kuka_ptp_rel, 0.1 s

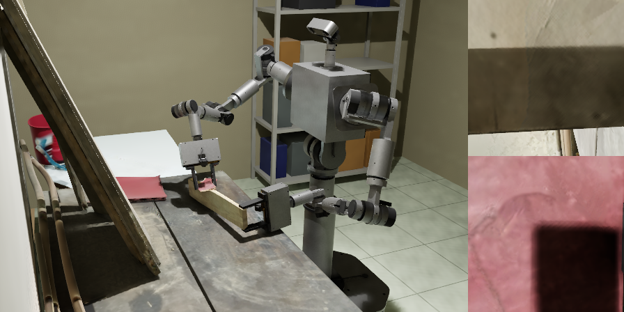R joints 163 -97 -91 -46 38 95 -49, 448 32 97, -1 46 -89, 100 -4 -4, 58. L joints 72 80 -11 -92 62 104 -18, 391 294 78, 98 17 -7, -9 8 -99, 72. Camera 934 1677 834, -32 -88 -34, -94 34 0

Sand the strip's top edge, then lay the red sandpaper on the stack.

R: PTP_REL {A1 -0.52, A2 -0.32, A3 0.35, A4 -0.26, A5 0.32, A6 -0.99, A7 -0.31}
R: GRIP(54.7)
L: PTP_REL {A1 -0.02, A2 0.00, A3 0.03, A4 -0.06, A5 -0.02, A6 -0.02, A7 0.05}
L: GRIP(30.7)
